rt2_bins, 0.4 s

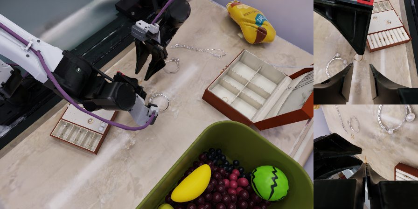R 275 -43 97, 9 76 -64, 5 -65 -76, 1. L 264 -3 95, 6 -93 -35, -100 -7 1, 34. Camera 543 -255 622, -30 34 -89, 75 66 0

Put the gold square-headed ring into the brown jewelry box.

0 129 129 129 129 127 129 255 129 122 125 129 128 129 155
